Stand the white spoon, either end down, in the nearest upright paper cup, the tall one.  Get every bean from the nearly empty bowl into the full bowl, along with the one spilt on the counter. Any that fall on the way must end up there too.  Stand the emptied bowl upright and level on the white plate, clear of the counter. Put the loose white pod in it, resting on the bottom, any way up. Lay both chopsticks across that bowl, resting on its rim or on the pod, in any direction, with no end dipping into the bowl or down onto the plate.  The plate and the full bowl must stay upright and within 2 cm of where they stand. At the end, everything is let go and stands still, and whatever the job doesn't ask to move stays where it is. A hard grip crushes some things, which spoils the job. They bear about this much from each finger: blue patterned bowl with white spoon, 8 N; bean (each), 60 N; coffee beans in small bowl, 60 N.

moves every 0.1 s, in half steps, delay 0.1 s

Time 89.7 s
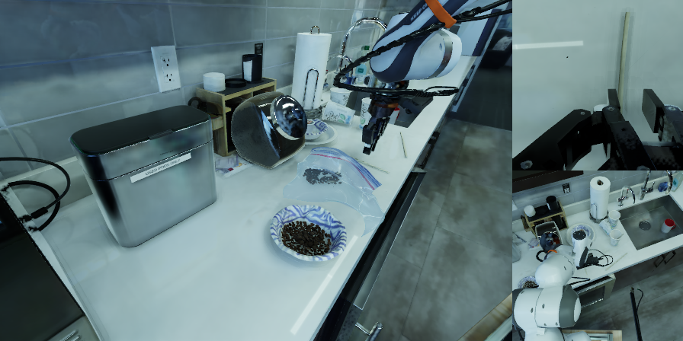C533 R587594414500600500431500428028e616458324

R489532513
R491526512
R493520509
R495520508
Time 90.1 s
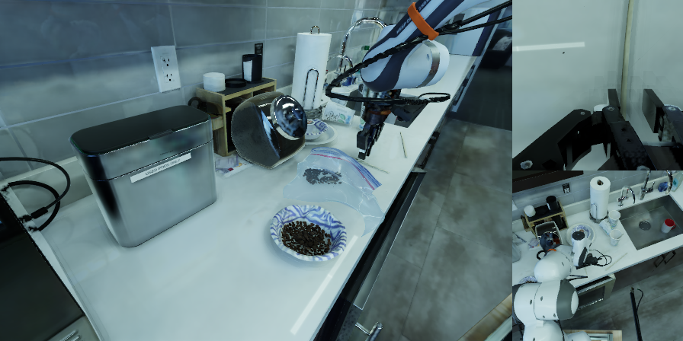C533 R586598416501600500430500429028e612461327

R497520507
R499518505
R499516505
R499514503
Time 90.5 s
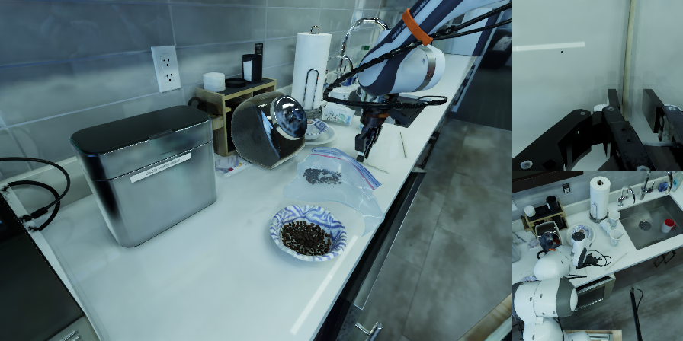C533 R586601416501600500430500429028e610462328

R499512503
R499510503
R499510503
R498510504
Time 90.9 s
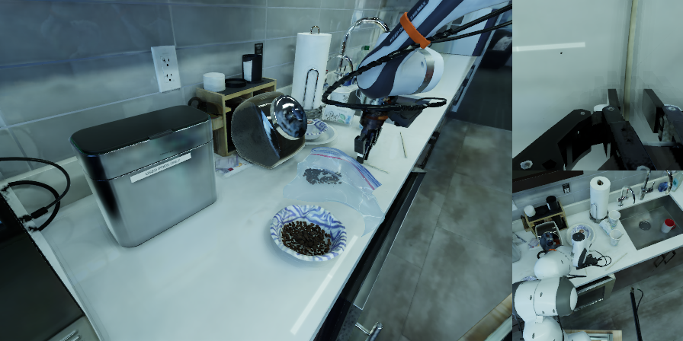C533 R586602416501600500430501429028e610462329

R498508504
R498508504
R499506503
R499506503
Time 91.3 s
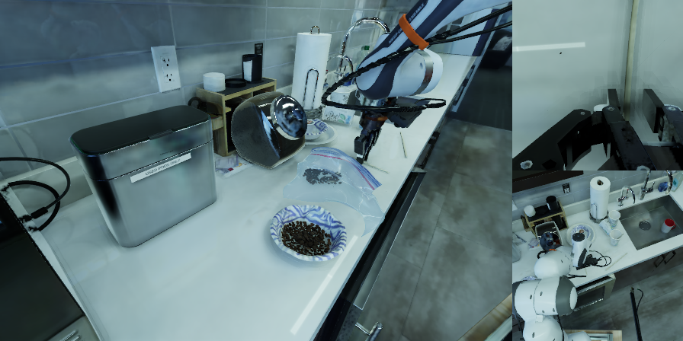C533 R586603416501600500430501429028e610463329

R499504503
R499504503
R499504503499502503472
R500502500499502503472
R500502500500500500475
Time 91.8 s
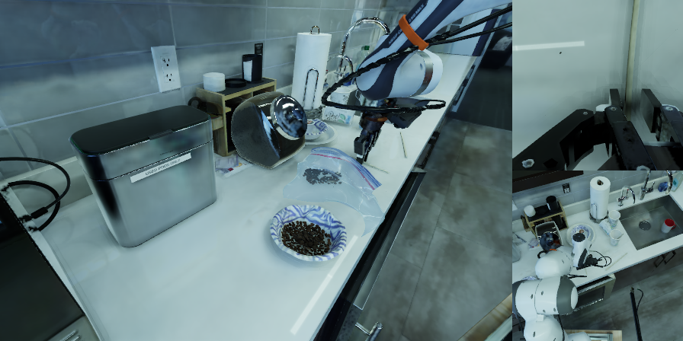C533 R585603416500600500430500429019e610463329

R500500500500500500486
R497500499500500500492
R500500500500500500492
R500500500500500500492
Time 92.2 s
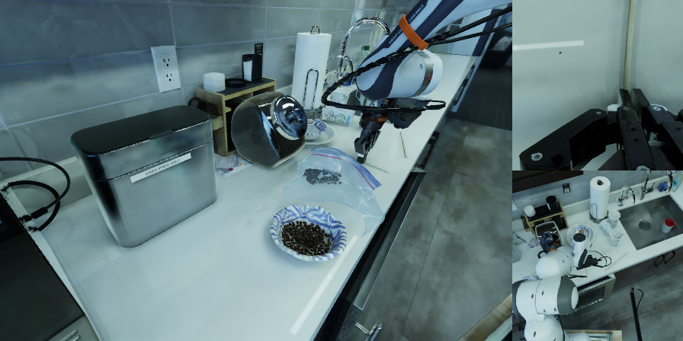C533 R585603417500600500429500429008e610463329

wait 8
R503484493
R506468487
R510438478
R514410466
R497400479499510498492
R476400491497522499492
R456424512496528498492
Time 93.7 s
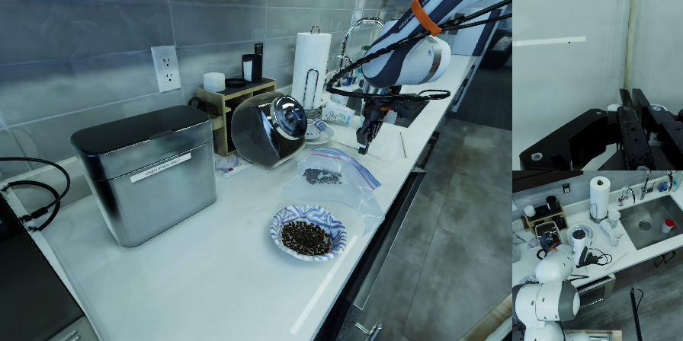C533 R585594418499600502428500430008e614460326

R445450533495530496492
R443472548494530494492
R458490542494524494492
R452498548494526494492
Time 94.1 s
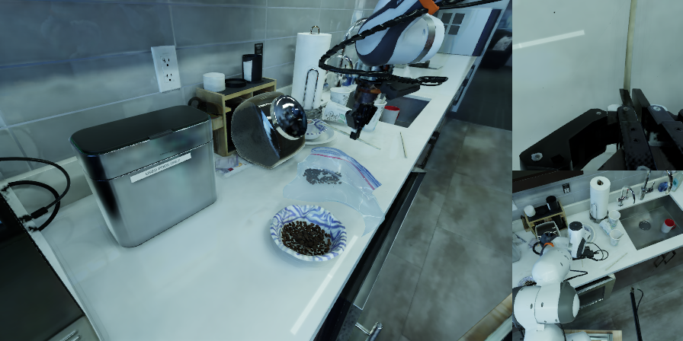C533 R577585423497600502420499440008e614460325

R446500554494528494492
R436496560494532494492
R447494548492526495492
R445494552492526495492
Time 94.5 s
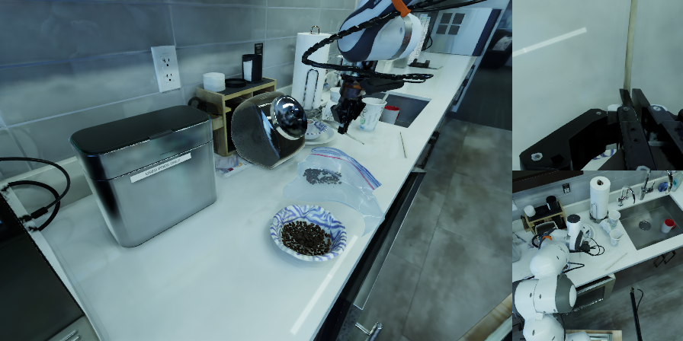C533 R569584432498600502413500450008e607465330

R442492556493528497492
R438490563495532496492
R451492550495526496492
R449494554495528496492
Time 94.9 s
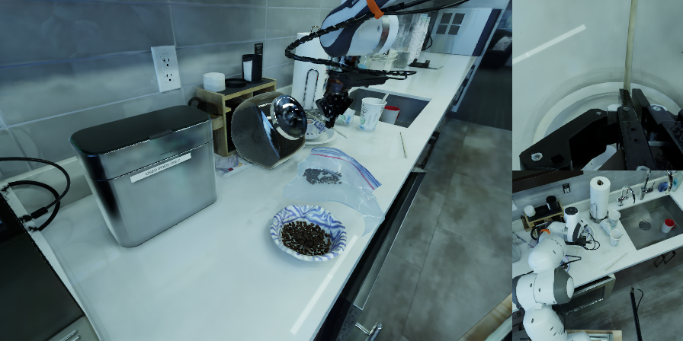C533 R561583440498600502408499461008e602471336

R446496558493530497492
R438494568493532497492
R449496554493526497492
R446502558495526496492
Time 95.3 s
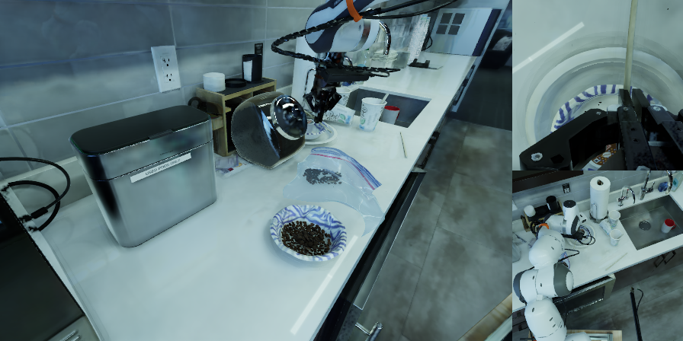C533 R552582449498600502404499474008e596480342

R445504556495528496492
R447504555495526496492
R461520540495520496492
R473530525495514496492
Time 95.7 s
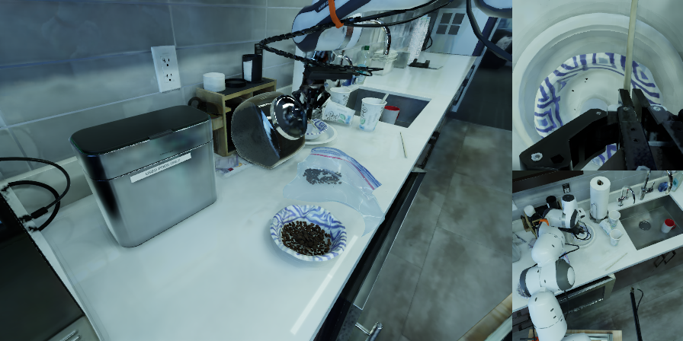C533 R545584457498600501401499484008e593489348

R487536513495510496492
R491528505495508496492
R495520499496506498492
R495512499496506498492
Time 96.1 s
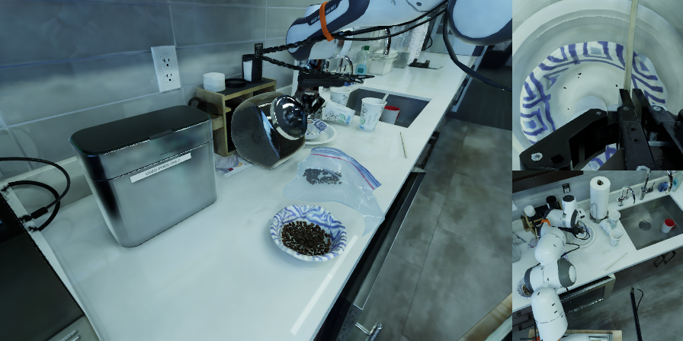C533 R544590459499600501401500486008e592495351

R495508496497506499492
R496504498499506498492
R496506498499506498492
R496508498
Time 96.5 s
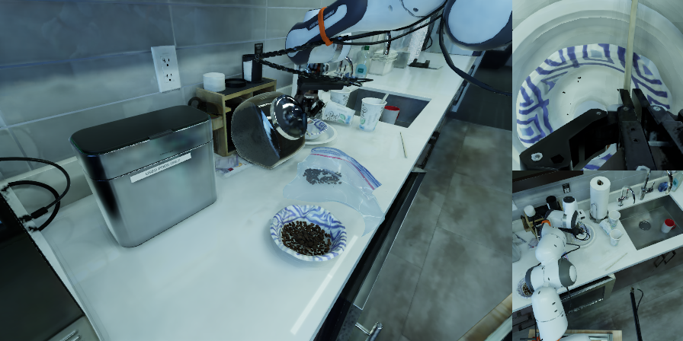C533 R544592459500600500401500486008e591497352

R496510498
R496506500
R496502500
R496496500
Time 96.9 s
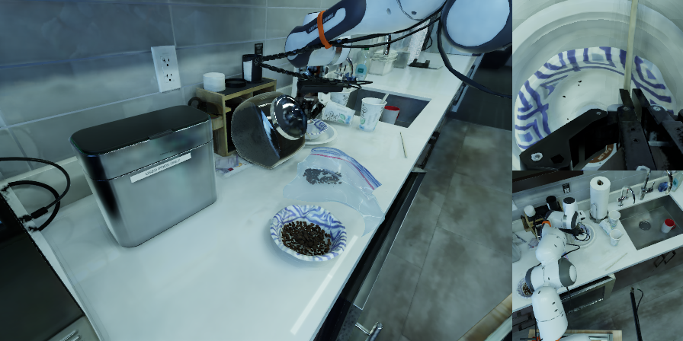C533 R545594459500600499401500486008e591497352

R494494501
R494494501
R494494501
R496494500
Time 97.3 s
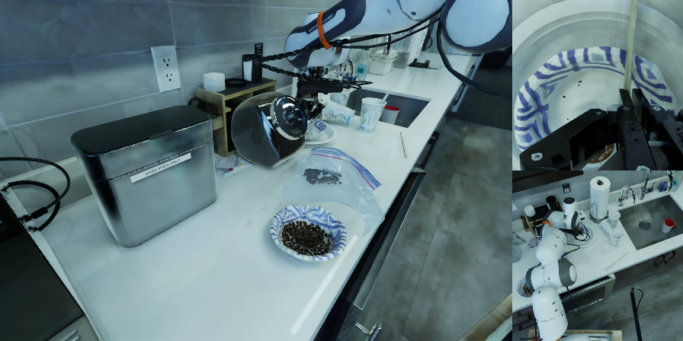C533 R545594459500600500401500487008e591497352

R497496499
hold
hold
hold
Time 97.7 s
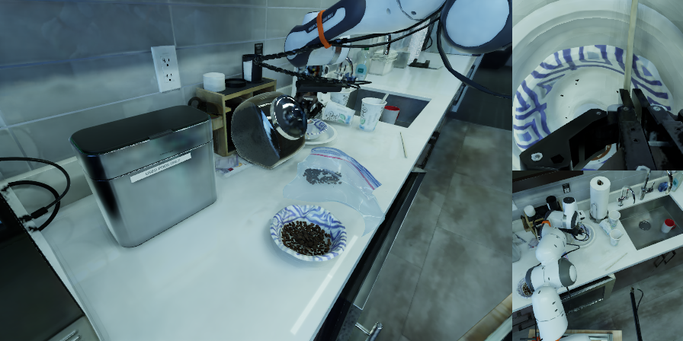C533 R544594459500600500401500488008e591497352

hold
R501500497499500498514
R501500497499500498509
R501500497499500498508
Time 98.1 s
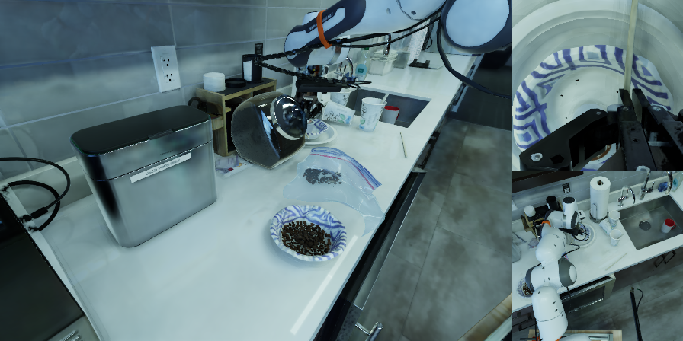C533 R544593459500600500401500489017e591497352

hold
hold
hold
hold
hold
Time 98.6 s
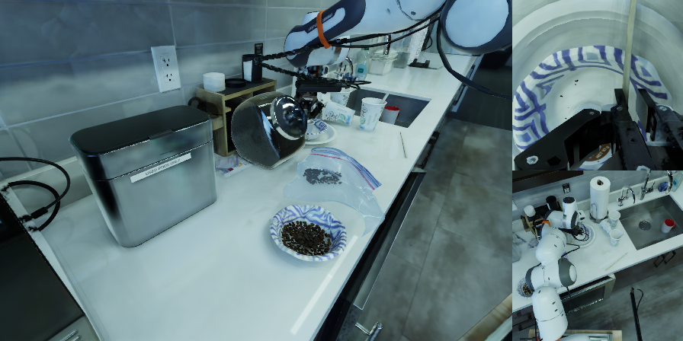C533 R544594459500600500401500489016e591498352

hold
hold
R503484501
R503470501
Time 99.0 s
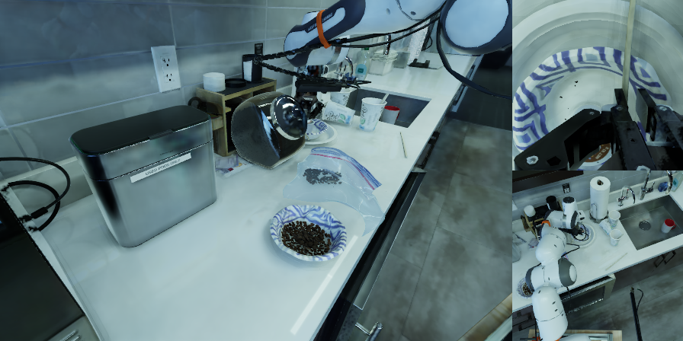C533 R544593459500600499401500489016e591498352

R512446500
R524426497502502499500
R554434489500506500511
R578446479500512500511
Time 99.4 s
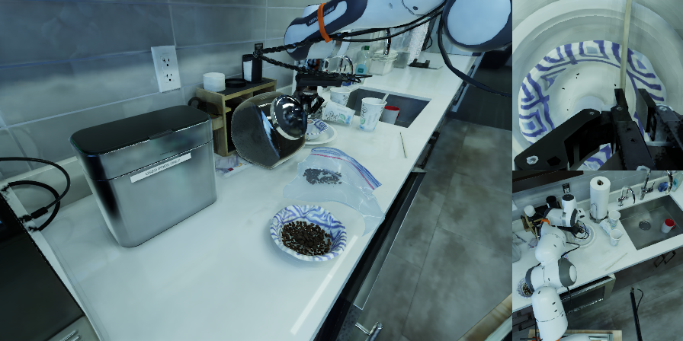C533 R545587460500600501401500489019e592495352

R593466468498514501509
R604482459498514501500
R604490456498514501500
R603492454501514502500
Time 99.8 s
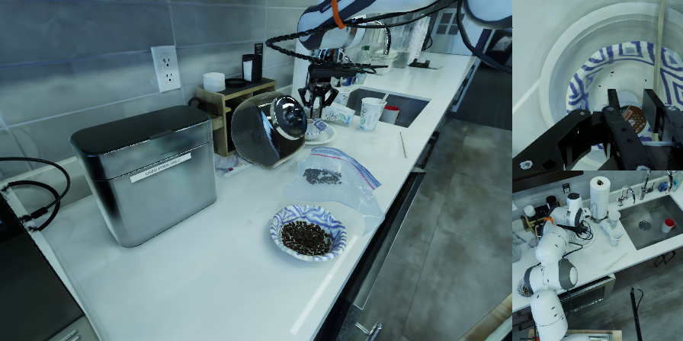C533 R556583459501600499400501496028e595489350

R603494454502516503500
R605494453502516503500
R604494452502516503500
R602496453503514505500
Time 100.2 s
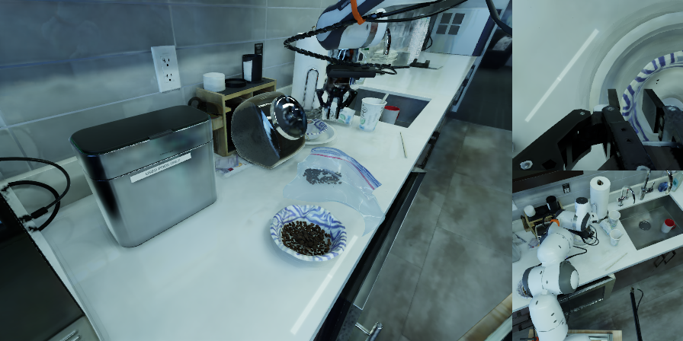C533 R571583456502600498400502504028e599481346

R601498451505514504500
R599498452505514504500
R599500452503514505500
R600502454503514505500
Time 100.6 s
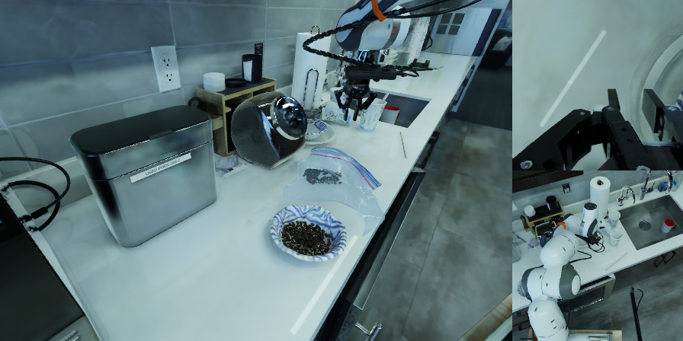C533 R587583452502600498401502514028e605475343

R599502455505514504500
R600502456505514504500
R597502456505514504500
R596502454505514504500
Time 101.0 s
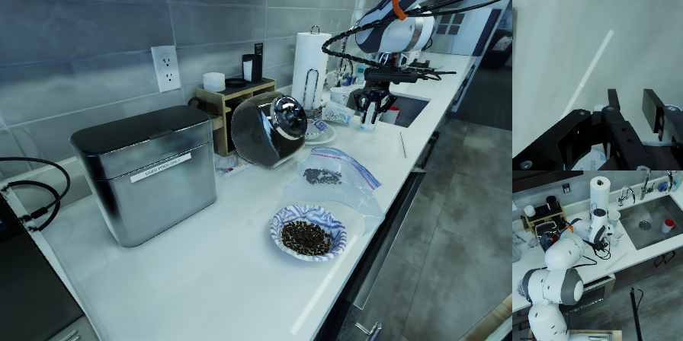C533 R600584450502600498402503521028e609471341

R597504456505514504500
R594504455505514504500
R593504456505512504500
R564502464505508504500
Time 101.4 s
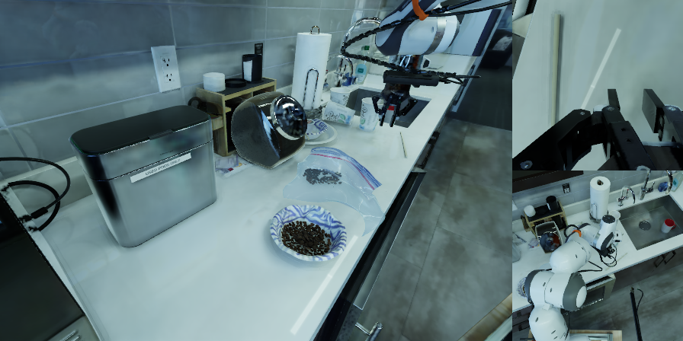C533 R617585446502600498405503531028e614468340

R557502466505506504500
R550502467505504504500
R550502470505504504500
R548502471505502504500
